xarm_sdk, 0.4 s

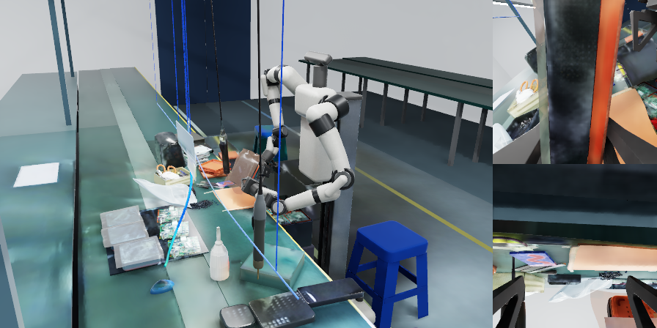R 184 -250 58, 67 6 -74, -9 100 0, 88. L 294 -70 100, 10 -99 4, -84 -11 -54, 36. Camera 917 1635 848, -32 -88 -34, -94 34 0
right.set_servo_cartesian([184.0, -249.5, 58.4, 179.9, 42.0, -174.7])
right.set_gripper_position(835)
left.set_servo_cartesian([293.6, -70.5, 99.8, -86.2, -57.5, -177.3])
left.set_gripper_position(341)

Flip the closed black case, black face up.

right.set_servo_cartesian([183.9, -249.6, 58.3, 180.0, 42.0, -174.6])
right.set_gripper_position(850)
left.set_servo_cartesian([317.0, -79.8, 101.2, -98.4, -33.2, -174.8])
left.set_gripper_position(0)
